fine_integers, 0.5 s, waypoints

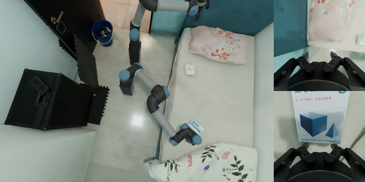R 766 -745 483, 7 -9 -99, 84 -54 10, 85. L 610 511 782, 17 4 -98, 9 -100 -3, 85. Camera 221 -673 1881, -5 23 -97, 98 21 0
76569,-74460,48294,26627,14547,255,8486,60983,51081,78229,-30906,-1358,-2683,8480

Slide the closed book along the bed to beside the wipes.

79287,-71217,48377,25653,16243,465,8500,60966,51052,78217,-30897,-1330,-2662,8494
